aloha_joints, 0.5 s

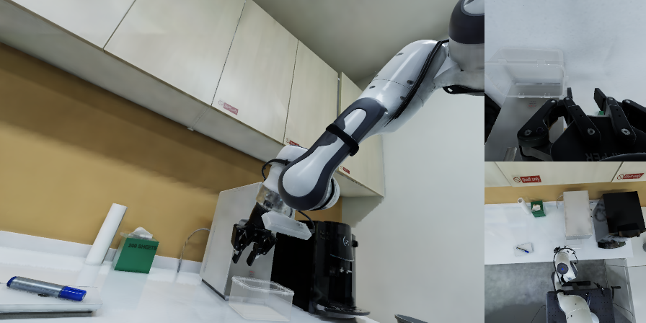R joints 59 4 -48 -137 -15 168 26, 598 127 137, 48 0 -88, 0 100 0, 44. Camera 79 459 182, 83 -42 37, -51 -83 21
[1.035, 0.074, -0.829, -2.393, -0.255, 2.938, 0.450, 0.50]

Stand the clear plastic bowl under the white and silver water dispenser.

[1.044, 0.083, -0.836, -2.377, -0.256, 2.927, 0.474, 0.50]
